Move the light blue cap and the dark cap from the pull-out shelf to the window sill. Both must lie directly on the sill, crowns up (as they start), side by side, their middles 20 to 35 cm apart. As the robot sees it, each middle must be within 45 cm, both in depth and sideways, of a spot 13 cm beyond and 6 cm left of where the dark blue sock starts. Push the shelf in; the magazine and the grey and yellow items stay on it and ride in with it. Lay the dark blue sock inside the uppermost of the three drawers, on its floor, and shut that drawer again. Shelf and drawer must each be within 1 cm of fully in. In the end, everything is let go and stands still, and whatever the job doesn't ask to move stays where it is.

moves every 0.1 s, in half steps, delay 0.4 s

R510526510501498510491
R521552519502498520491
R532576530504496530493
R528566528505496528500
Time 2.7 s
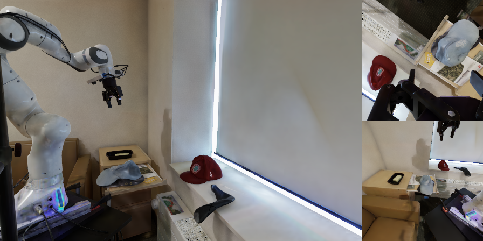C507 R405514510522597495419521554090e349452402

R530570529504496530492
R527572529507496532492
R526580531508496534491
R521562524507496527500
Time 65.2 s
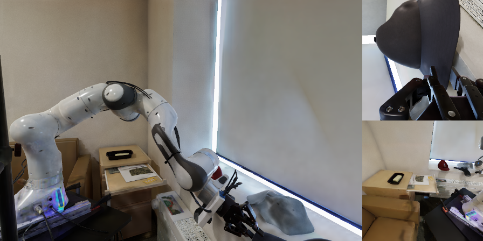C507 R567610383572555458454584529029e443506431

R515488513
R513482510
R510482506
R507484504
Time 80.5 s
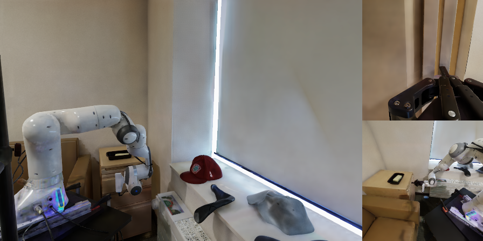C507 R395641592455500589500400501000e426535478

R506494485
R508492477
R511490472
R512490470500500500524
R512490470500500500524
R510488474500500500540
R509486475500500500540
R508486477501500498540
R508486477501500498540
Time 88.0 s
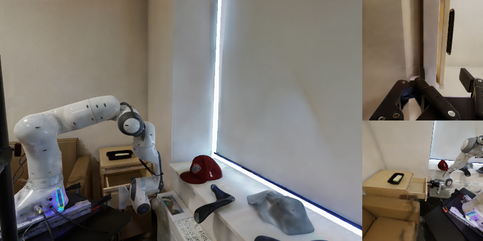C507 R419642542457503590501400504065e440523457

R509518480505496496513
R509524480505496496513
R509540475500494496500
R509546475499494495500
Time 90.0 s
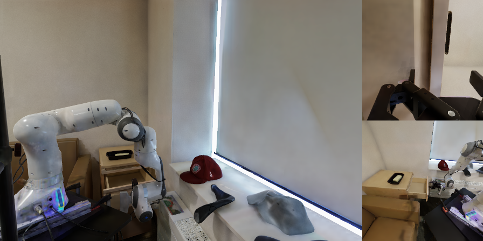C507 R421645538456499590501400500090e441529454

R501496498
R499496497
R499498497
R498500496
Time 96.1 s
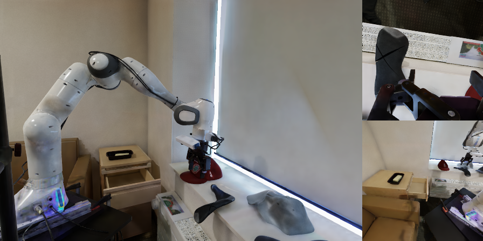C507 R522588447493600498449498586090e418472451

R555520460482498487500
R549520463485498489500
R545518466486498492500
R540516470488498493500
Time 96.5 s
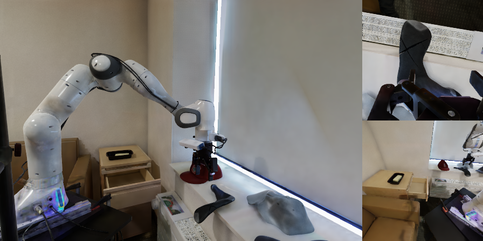C507 R530589440503599490449510585090e420474452

R535514474488498493500
R534514476487498495500
R532514477489496496500
R532516477489498496500
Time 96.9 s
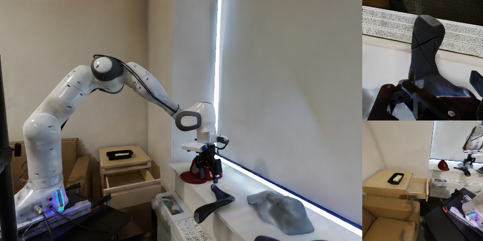C507 R534590437508599486449516585090e421476452

R528514479489498496500
R525512484489498499500
R521512487491498500500
R519510490491498500500
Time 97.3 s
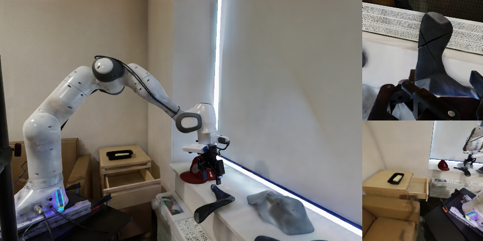C507 R537591435511598485449519584090e422477452

R518510489491498500500
R518510489493498500500
R516510493493498500500
R512508495
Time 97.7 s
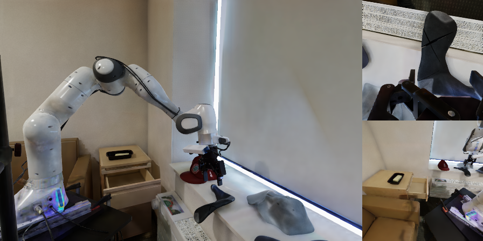C507 R538591434512598484449520584090e422478452

R505506499
hold
hold
R496496502
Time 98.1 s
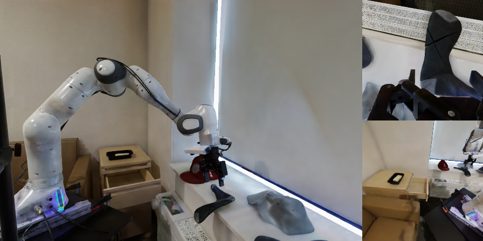C507 R540592432513597480449523582090e423479453

R496496502
R494498503
R494498503
R494498503
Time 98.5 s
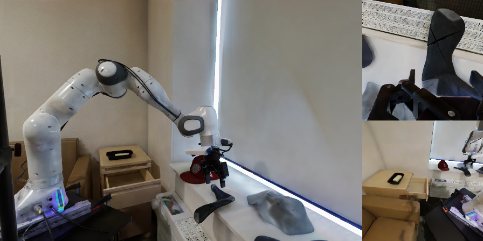C507 R541593432513597479448524582090e424480453

R494498503
R495498501
R495496501
R495496501
R496496502
R497498501
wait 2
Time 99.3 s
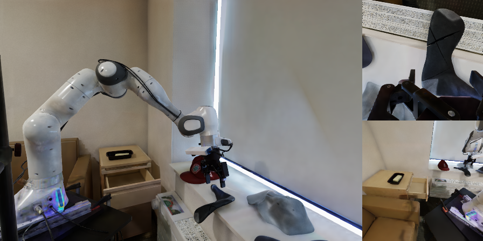C507 R540593432512597480448524582090e424480453

hold
hold
R500524496502498501500
R504548493
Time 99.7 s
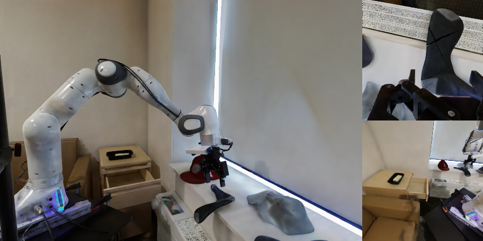C507 R540593432512597480449523583090e424480453

R510568487502496501500
R517582482
R522566485499494497500
R528564488500494496500
R532558493501496494500
R532554496501496494500
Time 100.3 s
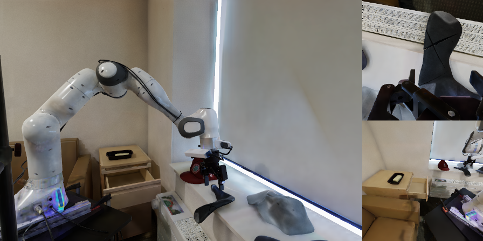C507 R538599431509598481448521583090e426481452

R532544497501496494500
R532540497501496494500
R532536497501496494500
R532534497501498494500
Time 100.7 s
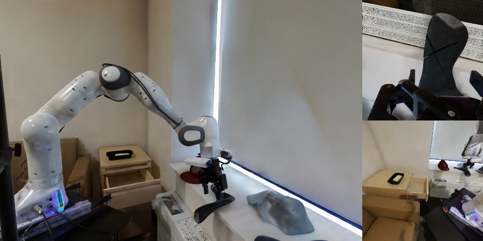C507 R538606430509598481447521582090e429485451

R530534496501498494500
R530534496501498494500
R530534496501498494500
R530534496501496494500
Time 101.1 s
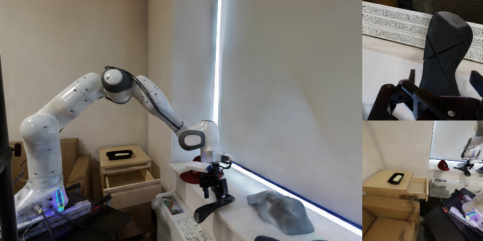C507 R539610429509598480447521582090e431488451

R529530498501496494500
R528524500504496493500
R526518499504498493500
R526514499501498494500
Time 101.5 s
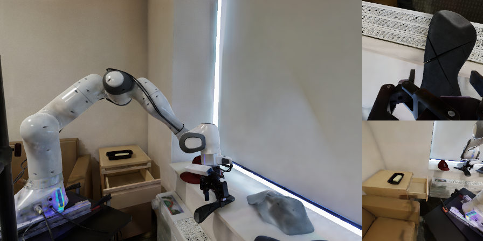C507 R540613428509598480447521582090e432490451

R526514499501498494500
R525514500501496494500
R519514499
R514510496
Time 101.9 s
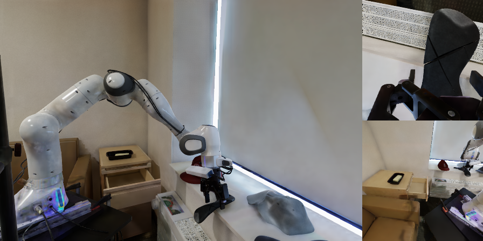C507 R540614428509598481447521582090e433491451

R507506495
R505498496
R501496498
R498494499
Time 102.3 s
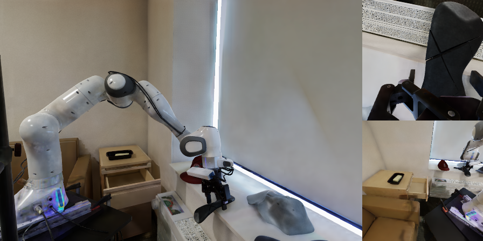C507 R543616429512598482446521582090e433493451

R497496501
R495498501
R495498501
R495498501
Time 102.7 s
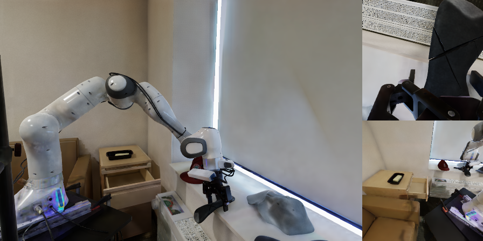C507 R544616428512598482446522581090e434493451

R495498501
R495498501
R495498501
R495498501
R495498501
R495498501
R496498500
R494500499
R494500499
R496500500
R497498501502502501460
R497496501500502500460
R497496501500500500460
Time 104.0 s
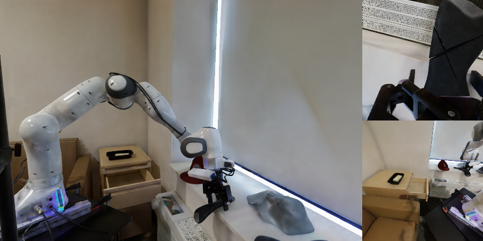C507 R543616428512597481446522581090e434493451

R497498501500500500460
R497502501499500502460
R495508497499500502460
R498508499499500502460
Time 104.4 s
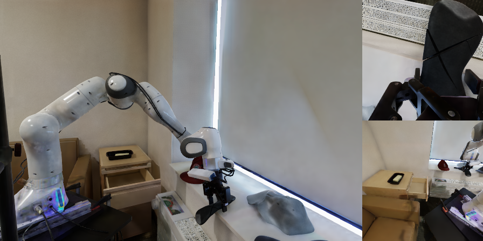C507 R543616428512597482446522581067e434493451

R499508497500500500464
R499508497500500500465
R501506498500500500465
R501506498
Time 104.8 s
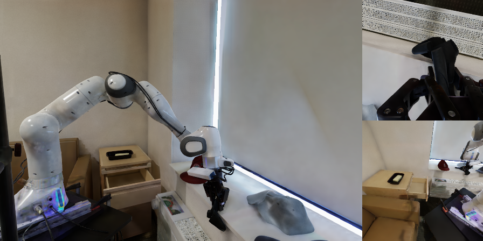C507 R543615429512598482447522582036e433492451

R501506498
R501506498
R501506498
R501470498
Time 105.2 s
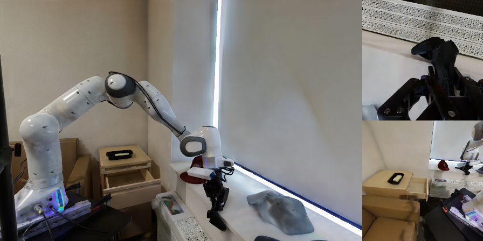C507 R543615429512598482447522582036e433492451

R501434498
R501400498
R500370500
R498388503
R494420506500498500467
R493454505497498501467
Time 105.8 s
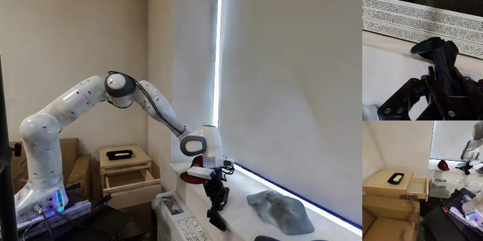C507 R543612428512598482447522582035e432490451

R493478500497498501467
R496484500
R498484499
R503482499
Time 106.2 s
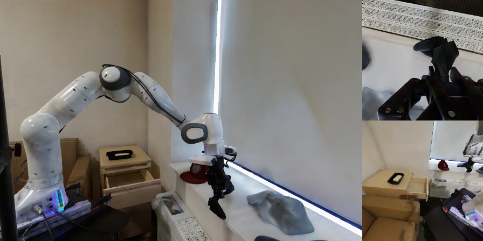C507 R543600428512598483447521583033e429485450

R502482501
R499488502
R497494501
hold
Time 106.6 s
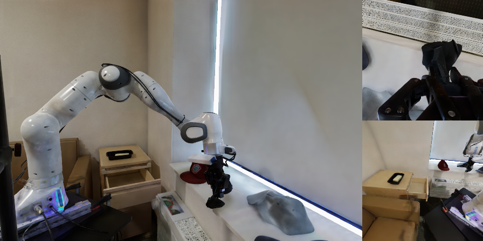C507 R543600428512598482446522582033e429484451

hold
hold
hold
hold
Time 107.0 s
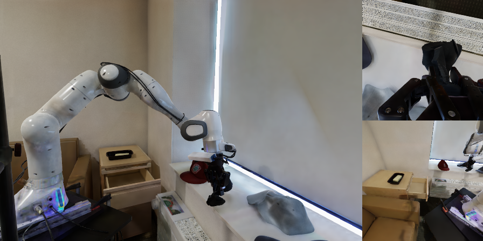C507 R543598428512598482446522582033e428483450

hold
hold
hold
R503500499500500500469
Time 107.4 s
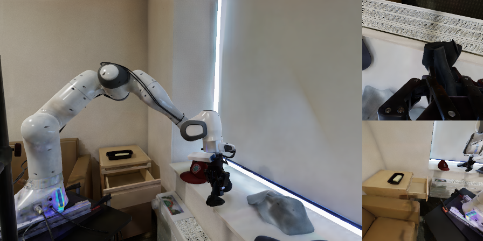C507 R542598428512598482447522582033e428483450

R503500499500500500470
R503500499500500500470
R504500500
R503500499
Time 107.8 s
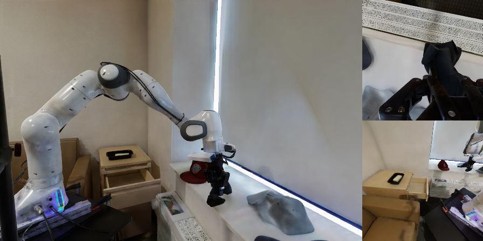C507 R542598428512598482447522582030e428483450

R503500499
hold
hold
hold
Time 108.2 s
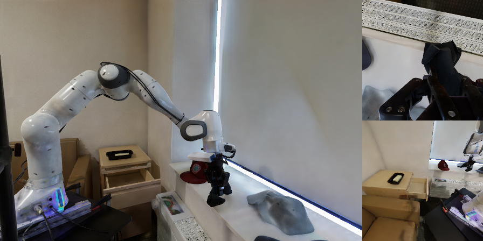C507 R542598428512598482447522582030e428483451

hold
R488490525503492502490
R474480550509482505490
R458472573514474508490
R458472566513478505490
R448470567515476506490
R438472568514474508490
R430472578514472508490
R438478564512476507490
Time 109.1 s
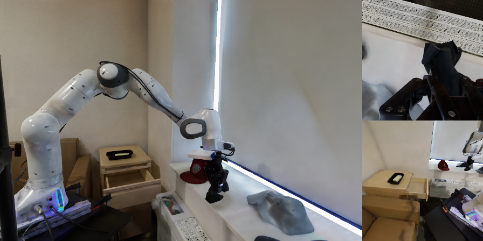C507 R541596435511598486441518578029e426481450

R436478567511476504490
R434480568511472504490
R428480574510470506490
R438482561509476505490
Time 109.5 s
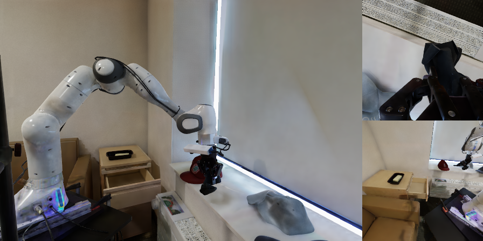C507 R535592445509599492432512572029e422476450

R437482563509474505490
R435484566507472504490
R429486572509468505490
R439488558507474504490
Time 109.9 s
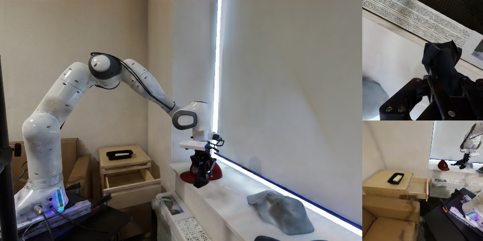C507 R527589456507600497424507564029e417471450

R438490561505472503490
R435490562505470503490
R430492570505466503490
R439492558505472503490
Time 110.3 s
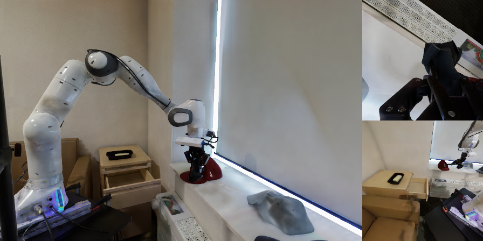C507 R521588466505600500417504556029e413468450

R438496559504472500490
R438498561504468500490
R434502568504464500490
R445500556504470500490
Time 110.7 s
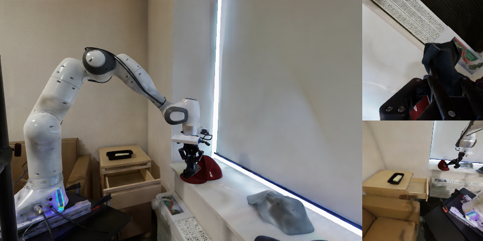C507 R513587477503600503410501543029e409465451

R447504557503470499490
R446506559503468499490
R439510567503466499490
R448508555504472498490
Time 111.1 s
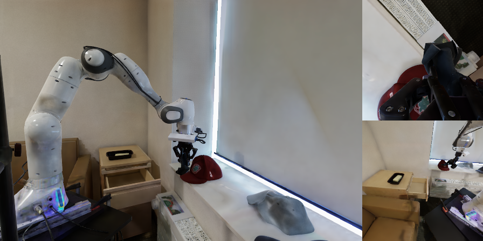C507 R506587485501600504405499532029e407464452

R447510557504470498490
R446512559505468496490
R443514564505464496490
R452512551503470495490
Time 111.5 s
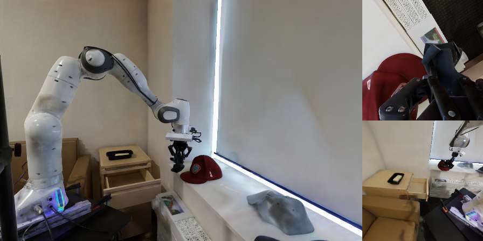C507 R498589496498600504402497517029e404463453

R451514553503470495490
R448518555503468495490
R443522564505466496490
R452518551503472495490e493496500
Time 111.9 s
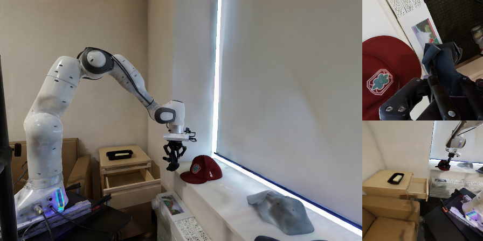C507 R491591504497600504400497505029e403463455

R451522553503472495490e494498503
R451526553504470493490
R447530560506468494490
R460526546505474496490
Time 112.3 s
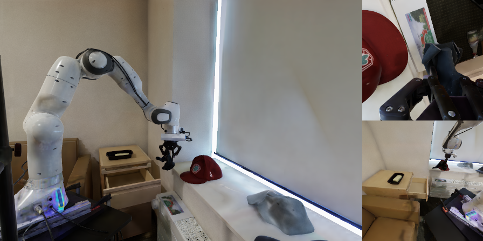C507 R482593514496600503401496489029e401463457

R456530549505474496490
R453534554505472496490
R445538563506468494490
R455534550504472493490
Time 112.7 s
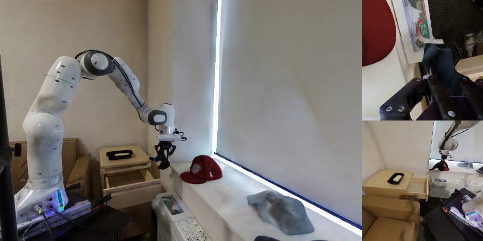C507 R475596521496600504403497478029e401463459

R451534553504472493490
R450536555504472493490
R445538561506470494490
R456532549505474496490
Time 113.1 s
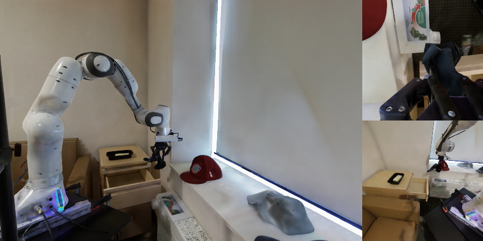C507 R468599529496600504406498466029e400464461

R453534549506474494490
R451536553506472494490
R445540561507470492490
R453534549506476494490
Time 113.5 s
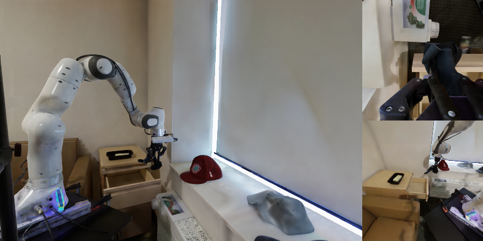C507 R460603537497600504411499455029e399466465

R450536552506474494490
R449538554506472494490
R444540562508470493490
R456534553508476493490
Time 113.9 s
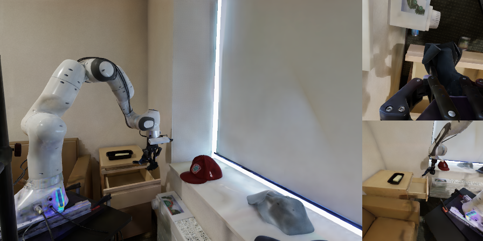C507 R452607544498600504417500445028e398468468

R453538554508476493490
R451540557508472493490
R445544563508470493490
R455538555508476493490
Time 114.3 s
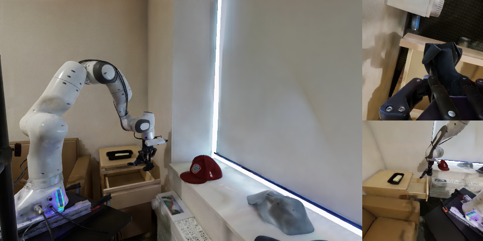C507 R443611551499600505424502435028e397470472

R454542557509474492490
R453546558509472492490
R445550563510468490490
R456542553509474492490
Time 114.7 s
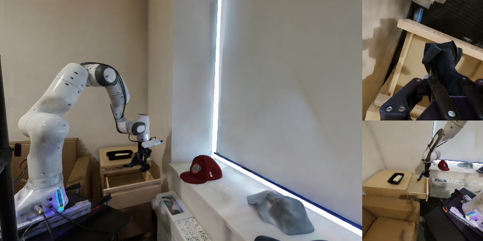C507 R435616558500600507432505427028e395473476

R456550553512470491490
R456556553513466489490
R459560552513466489490
R465576545514466487490
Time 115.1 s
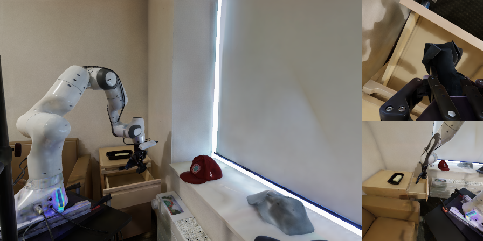C507 R427621564503599510442509419028e393477481

R475590536514468487490
R490578526511474488490
R501584519508482491490
R507588516506490494490
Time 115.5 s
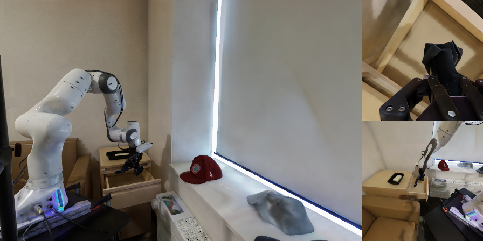C507 R420629570505599515455515412028e392482486

R509584517507492495490
R509592517507494495490
R507598516506494497490
R507592516505496496490
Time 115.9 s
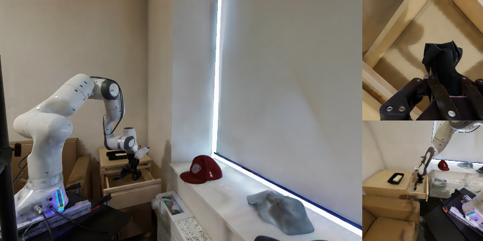C507 R417640571507598517463518409028e392490491

R506590517505496496490
R507584520507496495490
R505564519507496495490
R506556517507496495490
